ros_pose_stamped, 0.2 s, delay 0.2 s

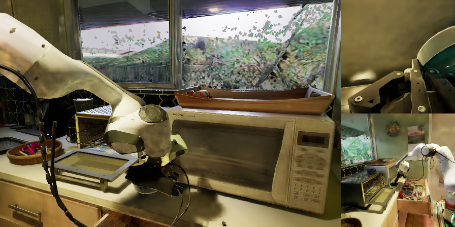R 647 -242 50, 47 25 -85, -16 97 19, 5. Camera 52 -625 438, 85 49 -19, 50 -87 -1
pose: {position: {x: 0.6473, y: -0.2417, z: 0.0499}, orientation: {x: -0.052, y: 0.960, z: 0.114, w: 0.249}}
gripper: {position: 0.0048}

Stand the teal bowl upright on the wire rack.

pose: {position: {x: 0.6398, y: -0.2343, z: 0.0576}, orientation: {x: -0.051, y: 0.960, z: 0.123, w: 0.246}}
gripper: {position: 0.0000}
